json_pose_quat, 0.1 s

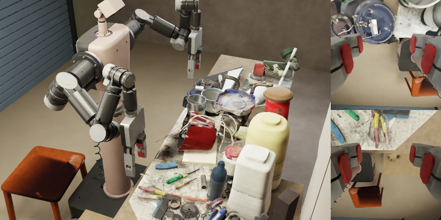R 347 -425 191, 3 1 -100, -3 -100 -1, 106. L 345 422 199, 1 1 -100, -4 -100 -1, 106. Camera 883 -1532 1310, -29 77 -56, 94 35 0
{"right": {"position": [0.347, -0.425, 0.191], "rotation": [0.006, -1.000, 0.014, -0.015], "gripper": 0.106}, "left": {"position": [0.345, 0.422, 0.199], "rotation": [0.005, -1.000, 0.018, -0.004], "gripper": 0.106}}

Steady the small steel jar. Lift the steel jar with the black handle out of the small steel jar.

{"left": {"position": [0.347, 0.411, 0.198], "rotation": [0.001, -0.997, 0.079, -0.004]}}
